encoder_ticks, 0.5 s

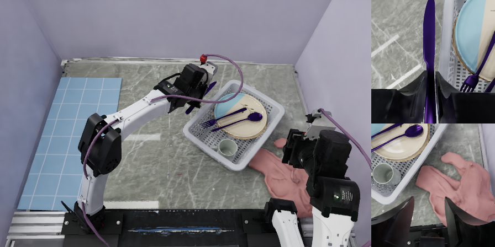R joints -9 33 64 -66 -2 -1, 157 -323 280, 82 -9 -57, -11 -99 -1, 46. L joints -43 117 104 -26 -6 -3, 420 -60 176, 63 -43 -64, -58 -81 -2, 12. Camera -171 7 961, 52 -2 -86, -1 -100 2
1950,2423,2772,1303,2024,2036,46,1559,3383,3226,1748,1976,2008,12

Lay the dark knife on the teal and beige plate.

1950,2423,2772,1303,2024,2036,46,1528,3588,3461,1767,2224,2188,0
